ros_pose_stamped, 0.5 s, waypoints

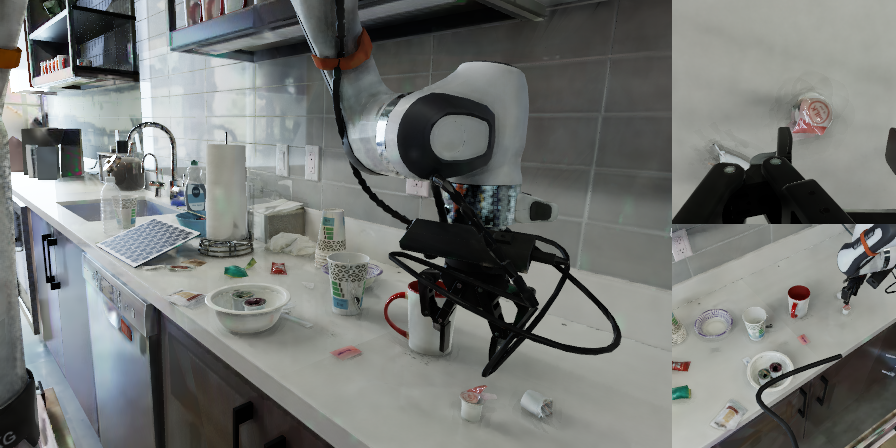R 506 -124 97, 2 -1 -100, -30 95 -2, 59. Camera 29 -424 366, 63 75 -20, 77 -63 3
pose: {position: {x: 0.5064, y: -0.1236, z: 0.0970}, orientation: {x: -0.153, y: 0.988, z: -0.007, w: 0.009}}
gripper: {position: 0.0595}

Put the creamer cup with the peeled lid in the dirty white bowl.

pose: {position: {x: 0.5166, y: -0.1318, z: 0.0771}, orientation: {x: -0.120, y: 0.993, z: 0.000, w: 0.000}}
gripper: {position: 0.0602}
